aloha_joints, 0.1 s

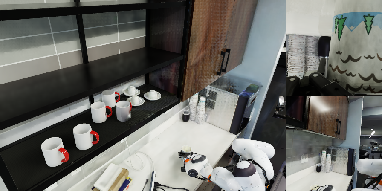R joints -65 -76 119 -148 -5 161 119, 457 55 73, 58 -75 -32, 78 62 -4, 81. Camera -101 1219 1307, 59 -65 -48, -73 -68 0
[-1.137, -1.332, 2.079, -2.578, -0.096, 2.809, 2.074, 0.92]

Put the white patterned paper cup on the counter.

[-1.143, -1.375, 2.097, -2.577, -0.082, 2.844, 2.111, 0.92]
